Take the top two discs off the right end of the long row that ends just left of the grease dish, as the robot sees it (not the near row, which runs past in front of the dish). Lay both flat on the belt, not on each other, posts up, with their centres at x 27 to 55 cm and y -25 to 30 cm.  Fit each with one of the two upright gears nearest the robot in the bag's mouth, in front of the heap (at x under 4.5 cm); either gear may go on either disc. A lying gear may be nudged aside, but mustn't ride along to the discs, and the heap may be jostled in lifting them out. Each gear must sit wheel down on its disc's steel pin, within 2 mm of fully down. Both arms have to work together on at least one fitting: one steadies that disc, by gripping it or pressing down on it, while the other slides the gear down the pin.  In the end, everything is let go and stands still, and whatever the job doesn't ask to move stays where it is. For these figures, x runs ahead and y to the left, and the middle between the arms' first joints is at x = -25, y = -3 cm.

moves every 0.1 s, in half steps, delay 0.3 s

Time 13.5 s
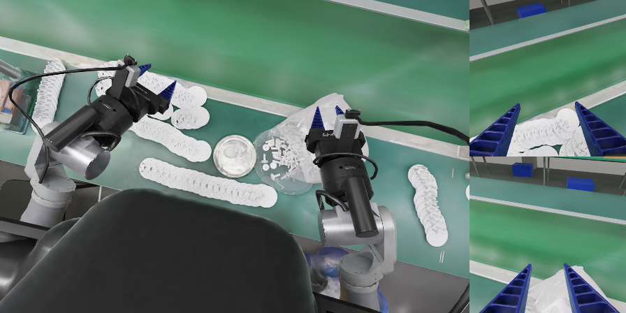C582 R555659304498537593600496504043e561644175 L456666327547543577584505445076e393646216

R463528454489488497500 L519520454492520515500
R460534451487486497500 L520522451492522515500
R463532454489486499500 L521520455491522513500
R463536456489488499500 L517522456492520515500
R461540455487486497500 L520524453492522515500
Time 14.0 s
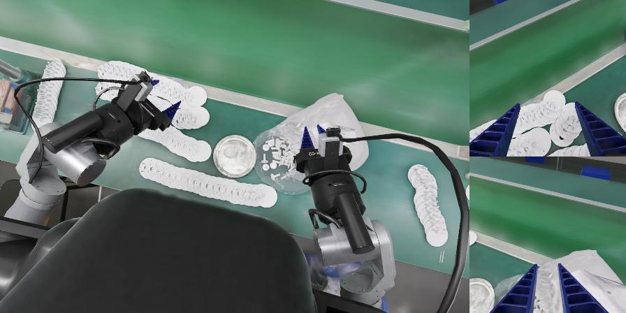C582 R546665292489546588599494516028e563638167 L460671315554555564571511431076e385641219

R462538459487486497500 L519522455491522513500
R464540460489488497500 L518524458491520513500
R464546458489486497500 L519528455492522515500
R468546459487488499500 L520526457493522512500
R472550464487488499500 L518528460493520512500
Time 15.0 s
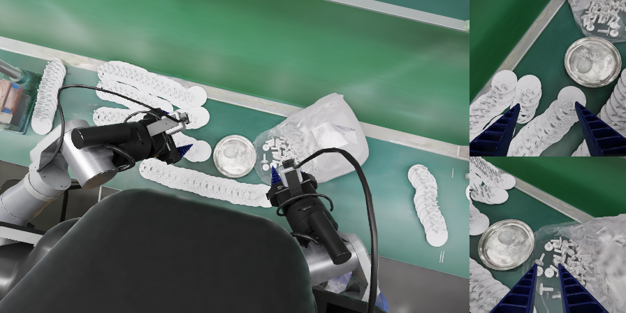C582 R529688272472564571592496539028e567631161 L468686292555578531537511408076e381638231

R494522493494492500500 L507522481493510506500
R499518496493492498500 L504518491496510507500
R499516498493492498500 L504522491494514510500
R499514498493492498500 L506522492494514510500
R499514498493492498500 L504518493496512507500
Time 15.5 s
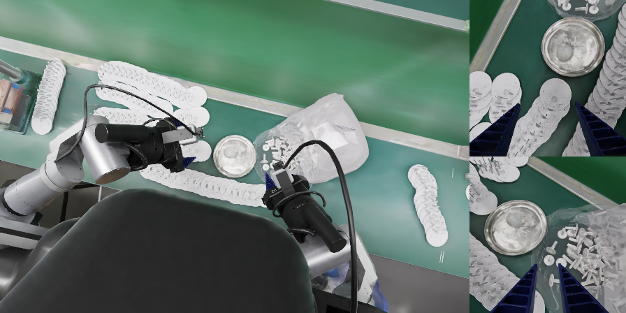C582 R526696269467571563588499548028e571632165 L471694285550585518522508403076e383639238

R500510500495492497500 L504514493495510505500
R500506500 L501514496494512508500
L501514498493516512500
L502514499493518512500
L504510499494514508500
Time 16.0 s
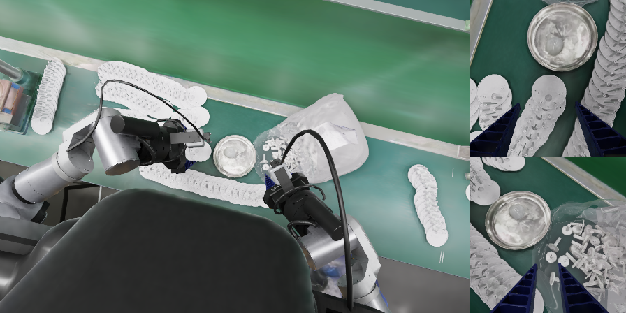C582 R525699268464574557584500553028e575632170 L471699283545589508510504401076e386640245

L500506500497506505500
hold
hold
hold
hold
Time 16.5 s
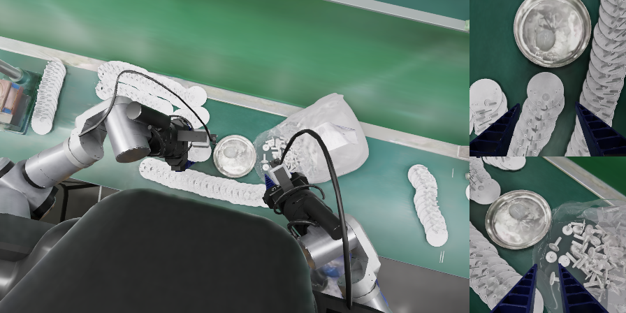C582 R525700268464574556584500554028e575632171 L471701283539592500499500400076e390640252

R499506504500500500488 L506508500501502498500
R499512511500500500488 L511518501503504497500
R494524522501502502493 L517540502503502497500
R490536532 L523556502505502497500
R492530523 L514546496503504497500
R497520513 L503530495503504497500
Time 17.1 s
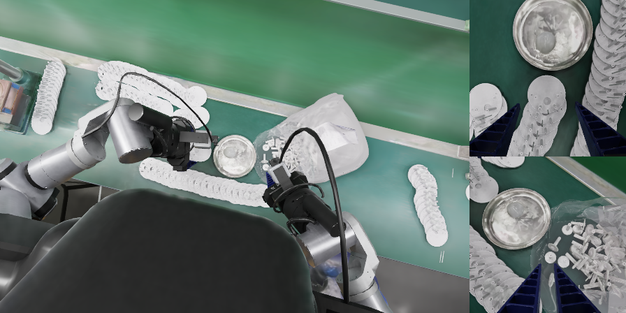C582 R525702270464575556584500554017e574634172 L473704284540592501497502400076e391640251

R497516505 L498522501
R499516502 L496522499
R498512501 L496516501
R499508502 L496512499
R497504503 L498508499
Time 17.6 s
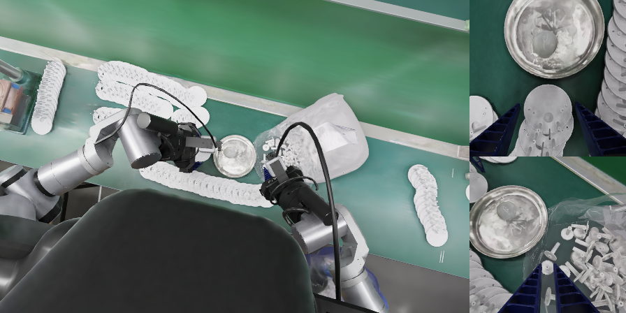C582 R524708273464575556584500554017e572637176 L476713284543590503495506400076e392643248

L495508497
R499498502500500500483 L495508497499500502483
R499498502500500500483 L495508497499500502483
R498498501500500500494 L494506500501500502490
R498498501500500500495 L492504502501498502494
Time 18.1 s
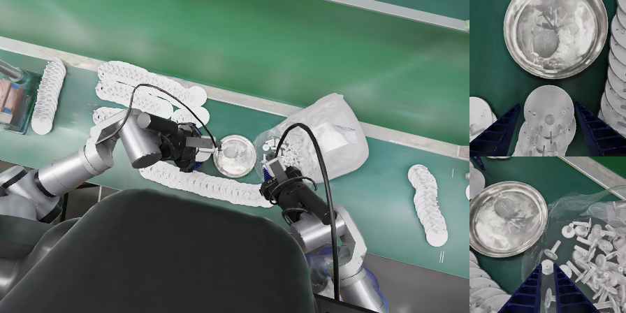C582 R524710273464575556585500553017e572638176 L476714284543590503495506400076e392643248

R498498501500500500495 L492504502501498502494
L492504502501500502494
L494504502501500502504
L492504502
R500496500 L496498501
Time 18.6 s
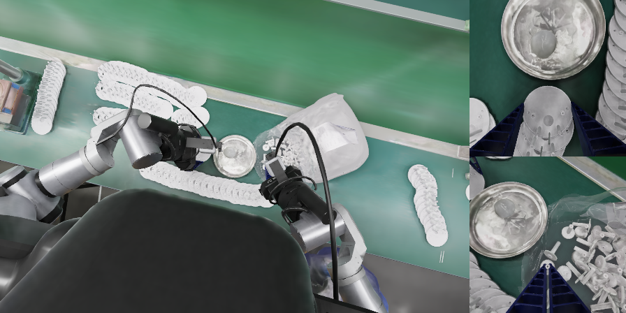C582 R524710274464575556584500554005e571638176 L476714283543590503495505400064e393643248

R500490500 L498494501
R500478500 L502476501
R502468501 L507460504
R504450501 L508444506
R504436501 L507436502
R502458501 L505458503
R501486502 L503486503
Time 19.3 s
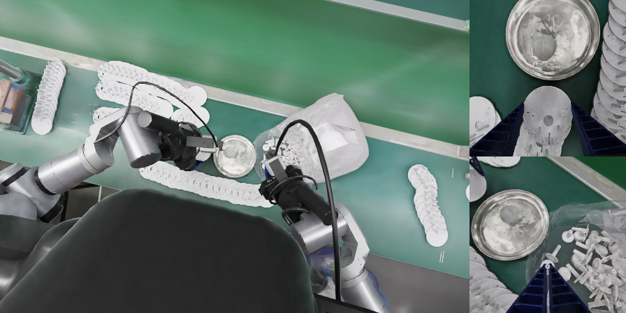C582 R524704274464575556584500554005e572637176 L476709283542591502495505400064e393643249

hold
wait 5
L514494521499490498500
L528488542500480494500
L536488557500480494500
L538492558501482496500
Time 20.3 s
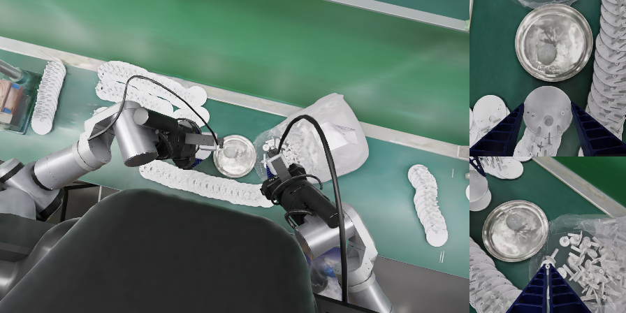C582 R524698274464575556584500554005e574636176 L477702284542591503495505400064e393641251

L535492553501486496500
L535496553499488496500
L538500558499486496500
L541498561501484496500
L525500539501490498500
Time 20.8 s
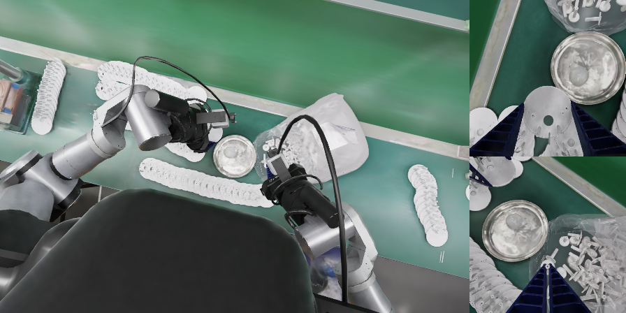C582 R524698274464575556584500554005e574636176 L486700298545589510512505401064e402644257

L525502539499492498500
L533506553499488496500
L542502563501484496500
L524504537499490498500
L524506537499492498500
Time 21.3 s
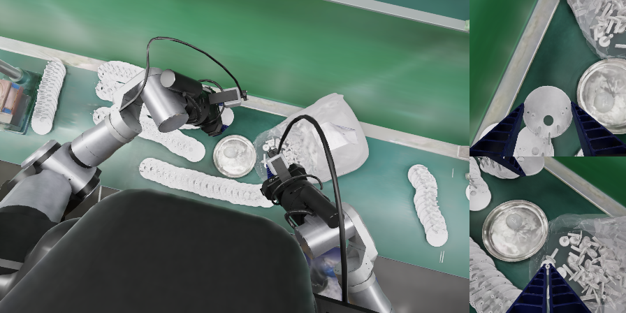C582 R524698274464575556584500554005e574636176 L495700310547587515523504403064e412644262

L533512551499488496500
L541510561501486496500
L523510537499490498500
L524514535499490498500
L532520549499486498500
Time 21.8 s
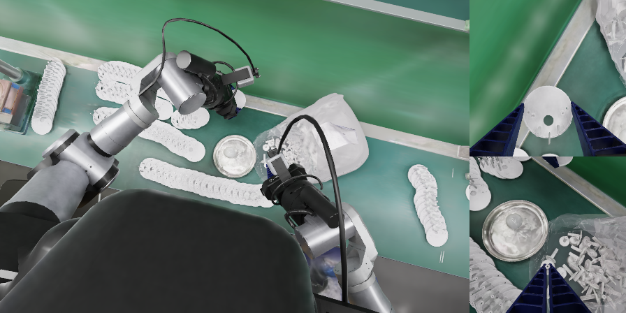C582 R524698274464575556584500554005e574636176 L503701323548585520533503406064e422642268

L540522556499486496500e550472532
L522516535499492498500e524476527
L517526531500490500500
L526536543501482496500
L523530531499486498500
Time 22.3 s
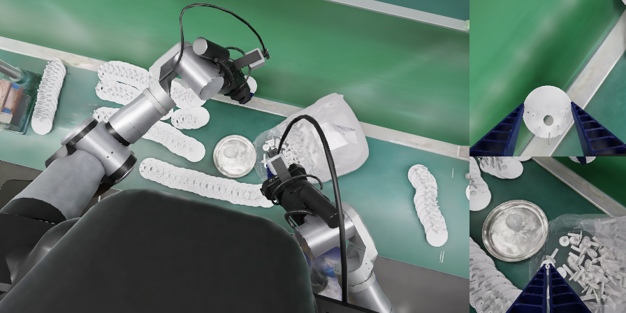C582 R524698274464575556584500554005e574636176 L511705335548584525543502410064e433638273

L512530520499486498500
L512532520501480496500e526486505
L507530511499488498500e521484509
L502520506
L501512502
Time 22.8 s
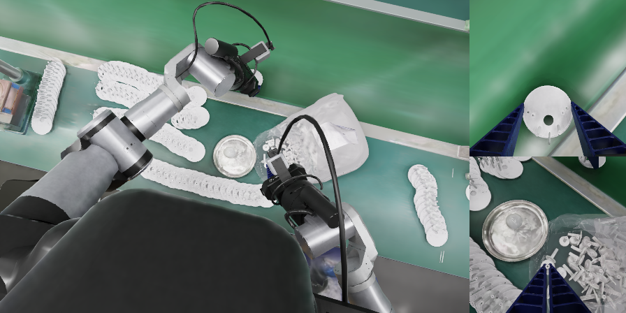C582 R524698274464575556584500554005e574636176 L516711343548582531553501415064e442635275

L501506498
L501502498500500500514
L503500497500500500509
L501500498500500500505
hold
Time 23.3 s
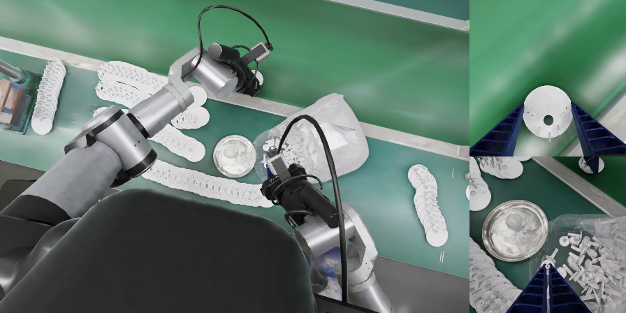C582 R524698274464575556584500554005e574636176 L517715345546582534558500419066e445632276

hold
hold
L500496500
L500492500
L493472496499510502500
L485456490497518505500
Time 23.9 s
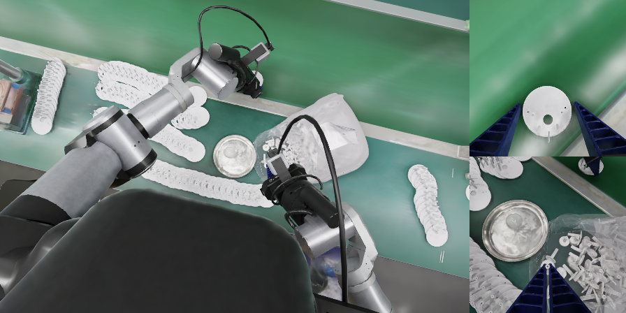C582 R524698274464575556584500554005e574636176 L517715345546582534558500419073e445632276

R495494518 L476450480499518504500
R489488534500498500495 L466454466501518504500e421500513
R485484537 L465464464501516502500e428498511
R489488544501496502495 L462472460501516504500
R488490557 L458478453499514504500
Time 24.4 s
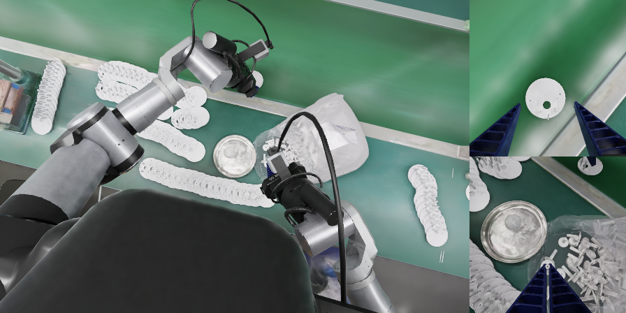C582 R524698275465575556584500553005e574637177 L514707342547584528550501413073e438633278

R493488566 L452478451499514504500
R493492541 L473486468498510501500
R496498545 L471490469498510501500
R496502561500498500495 L458490460499512502500
R496496576500496500495 L450490453501512504500
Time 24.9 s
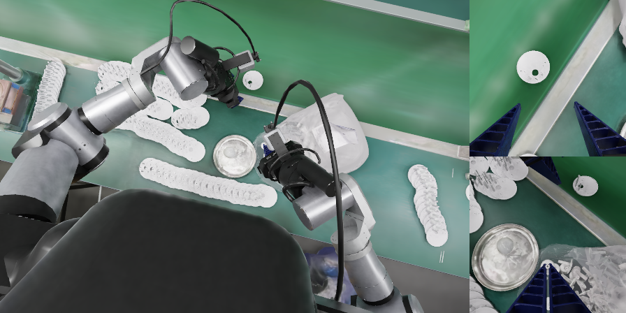C582 R521694288463574556583500555005e574641192 L503700330547586520537502407073e419633277

R497498549 L470492467501508502500
R497502551 L470496465499510502500
R496508561500498500495 L459496455499512502500
R495506574 L449498450499514504500
R495504551 L468496465499510502500
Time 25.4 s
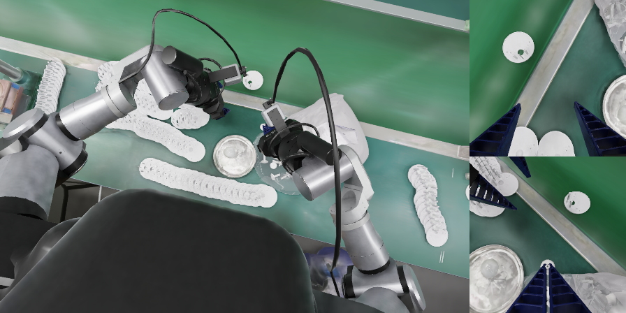C582 R521693301462574555583500556005e573643205 L494699321547587516529502404073e409633275

R493506550500496500495 L470498465501508502500
R488512561 L461500455501512502500
R489510573 L454504446499514504500
R490508546 L472502464499508502500e473500478
R489510536500498500495 L473504460499510502500e475502476
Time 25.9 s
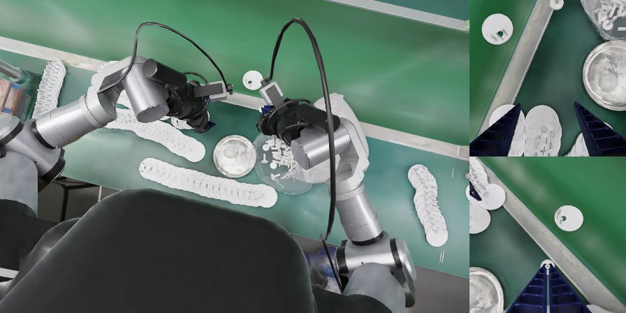C582 R520695317461575554581500558005e569643219 L483698309545588510518502402073e397632270

R481514538 L464506450499512502500
R480510543500496500495 L459508447499514504500
R487508528 L474506464499510502500
R491506519 L483506467499508502500
R487508514 L483508469499510502500
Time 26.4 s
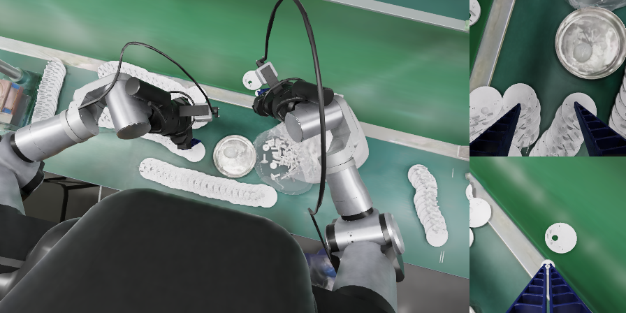C582 R517697328461575554581500559005e564641230 L475699298544590505509501400073e389631264

R487504514 L484508471501510502500
R491504511502498499495 L487506476501508502500
R492502508 L490506480499508502500
R493502504 L493504489
R495500503 L495504491501504502500
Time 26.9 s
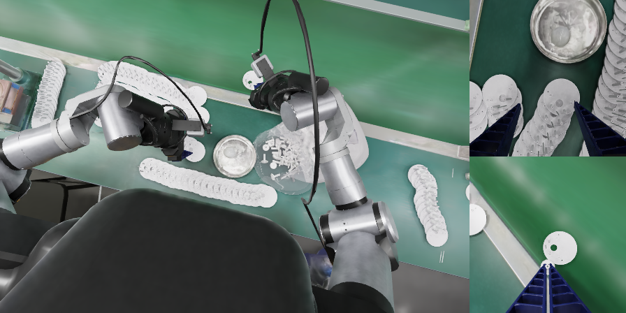C582 R515699334460575553580501560005e561640235 L469701290542591501500501400073e384629261

R497500503 L495504489501508502500
R496500501 L494504487499510502500
R496500501 L494506487499510502500
R496500501 L495506491499508502500
L497502495
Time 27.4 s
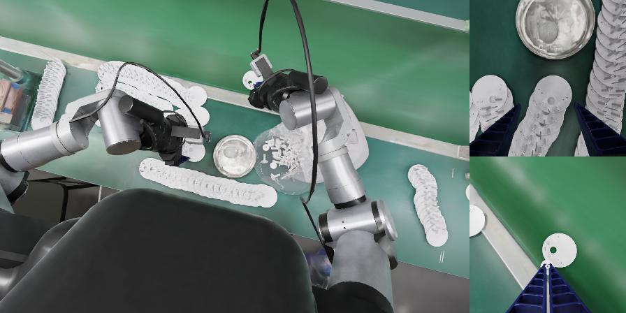C582 R515700335460575553580500560005e561640236 L468703286540592497493500400073e383629260

hold
hold
hold
R493500506 L504506499500512500500
R491500511 L508514498500524500500
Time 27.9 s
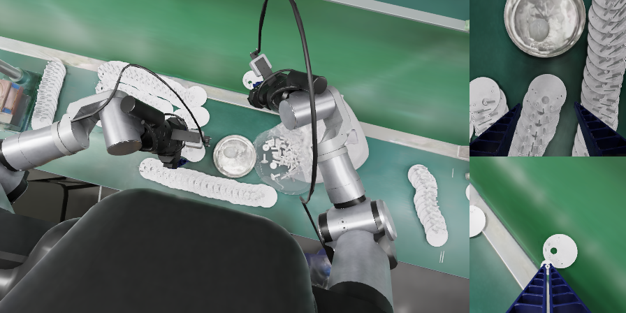C582 R514700335460575553580500560005e560640236 L467703284539592495488499401073e384629261

R484500519 L515524500500524500500
R483502521 L516528500500518500500
R482502519 L514528496498514499500
R491502513 L510518497498510499500
R494502508 L504516501500514500500
R495504505 L504514501500522500500
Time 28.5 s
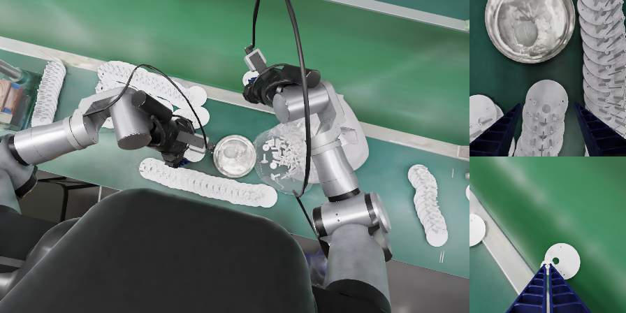C582 R510700338460574553580500560005e557639240 L470708283537592488471499404073e387630264

R499502502e506490509 L502510501498514501500
R501504502e510490508 L499510502
R504506501 L498512501
R504506499 L500512500e498490509
R504502499 L500512500e497488511
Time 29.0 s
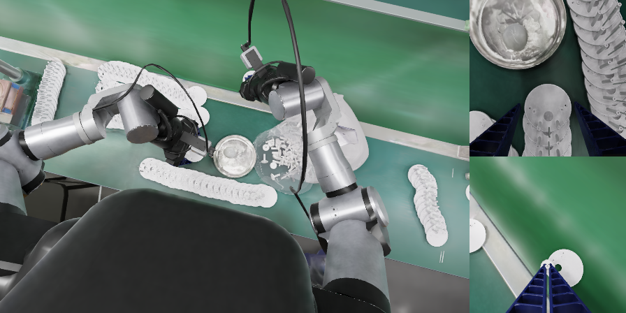C582 R508700340459574553580500561005e556638242 L470712283536592482459498409073e391631266

R504502499 L495510503
R504502499 L496506501
hold
hold
hold
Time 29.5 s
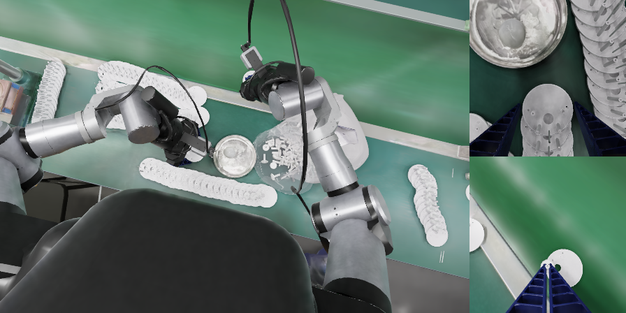C582 R509701340459574553579500561005e557637242 L470714283536592482459498409073e391630268

hold
hold
L500502500500500500485
R500502500501498498495 L500502500500500500485
R500504500 L499502498500500500491
R500504500 L499500498500500500494
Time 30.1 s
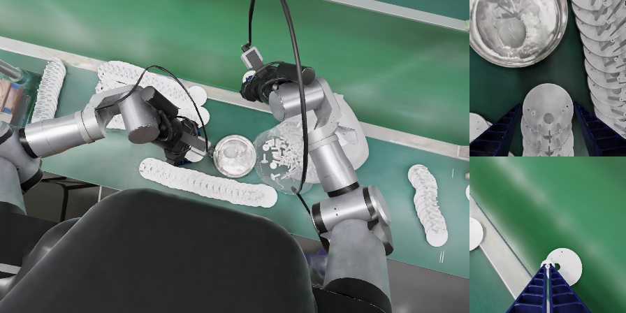C582 R509701340460574553580500560005e557637242 L470714283536592482459499409070e391629268

R500504500 L501496498500500500494e497486511
R500506500 L503490497500500500494e498482515
R500506500 L505474497500502500504
R498506499 L510458499
R496504499 L511468503
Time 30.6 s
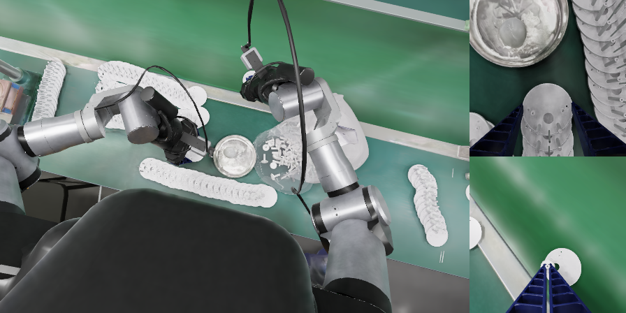C582 R509702340460574554579499561005e557638242 L470714283536592482459498409065e390628268

R498504499 L510472506
Re509494504 L507472502
Re509494504 L509470504
L509474504
R500502500 L507478504
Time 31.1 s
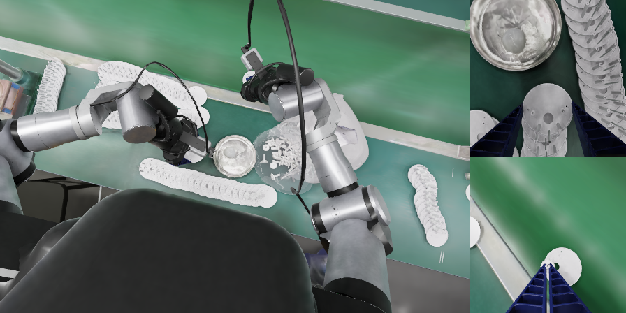C582 R509702340460574553579499561005e557638242 L470708282535592481459497409065e389625270

L507480504
L507480502
R498502501 L507486504
R501504502 L505492505
R500506500 L505494505
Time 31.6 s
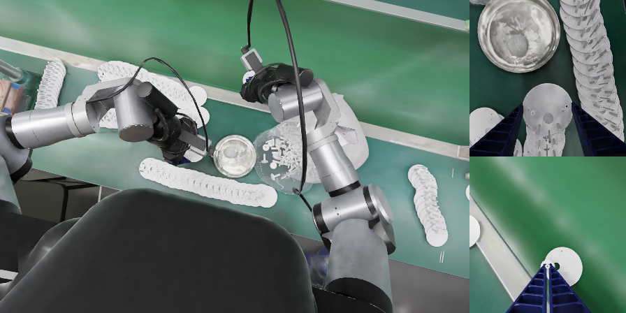C582 R509703340460575553579498561005e557637242 L471704282535592481459497409065e389624271

R500508500 L505494505
R499506498 L505494505
R499504498 L505494503
L502496501
hold
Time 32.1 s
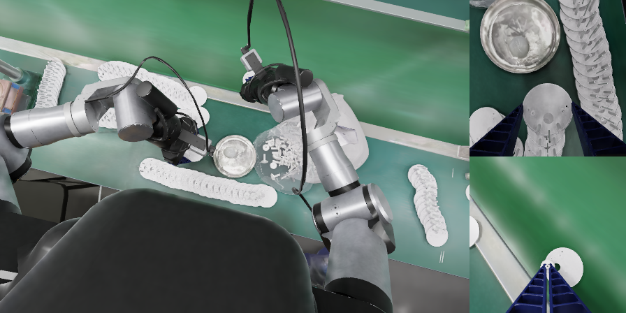C582 R509704340460574553579499561005e557637243 L471703282535592482459498409065e389623272

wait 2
R498506501
R500510500
R502518499
R500522500
R499522498
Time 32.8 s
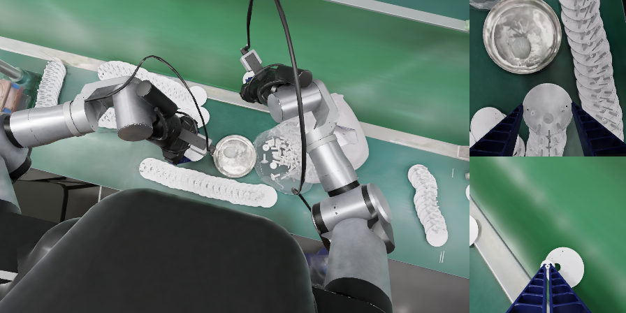C582 R509705340460575553579499561005e557637243 L472702282536592482458498409065e389623272

R499518498
R501514498
R501512498
R500506500
hold
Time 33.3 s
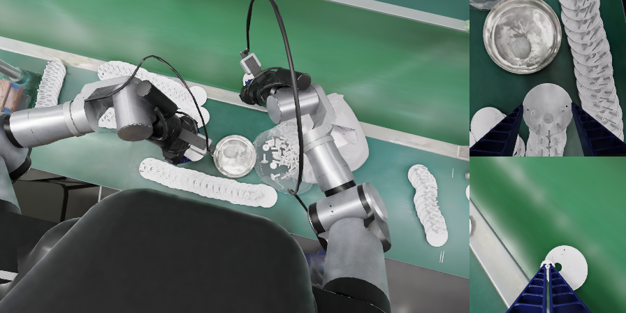C582 R509709340460574554579498561005e555638243 L472702282536592482458498409065e389623272

R500500500500500500514 L507496517501484498500
R500500500502500499508 L514492536503468495500
R500496500 L518492551503464495500
R500490500500502500500e514492505 L521492561501466496500
R503474495e525490500 L525494568501466496500
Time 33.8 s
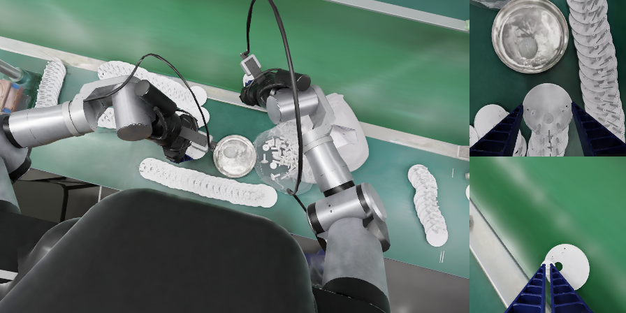C582 R509710340460575554579498561011e555638243 L473701285538591486466499406065e389623272

R504458493500502500500 L526496572503468495500
R500466494 L517498549503478495500
R509462479 L515500548501478498500
R514452461 L519504555501474498500
R513454463502502499500 L518502551501478496500
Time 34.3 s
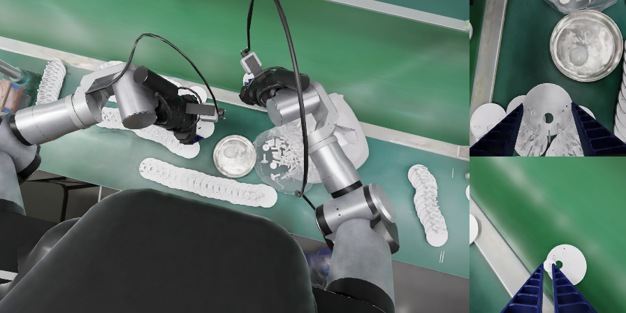C582 R509705339461575554580499560013e559637242 L479699301545589500496502400065e392625272

R510466454502502499515 L516504545501480496500
R515472442500502500515 L518504551501476498500
R520474435500502500509 L518504553501476498500
R511480464 L511504532501486498500
R510490460 L510506530499486498500
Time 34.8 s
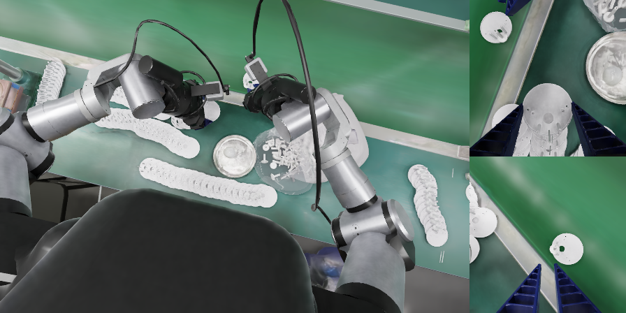C582 R512695329462575554581499558022e567637234 L483700313547588510517503401065e397628274

R518490443 L516510543499480498500
R522492430 L518510553501476498500
R514492459 L510506530501484498500
R514498459501502502500 L510508530501486498500
R520498445 L513514542501480498500
